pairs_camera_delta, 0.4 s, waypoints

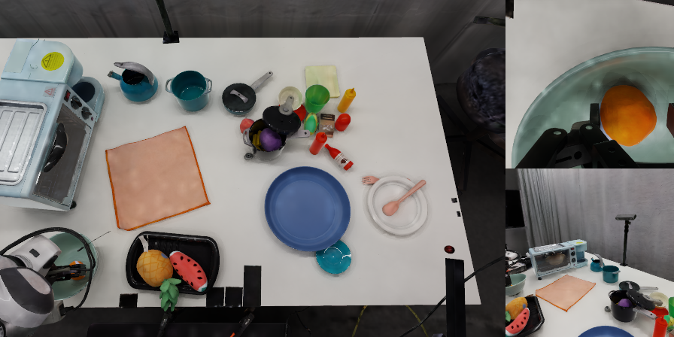R -483 281 781, 0 31 95, -98 17 -6, 58. Camera 882, 0 -32 -95

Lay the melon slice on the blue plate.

position x=+12 y=-23 z=-71 rotation rx=-0.4 ry=+0.1 rz=-0.1 grip=+1
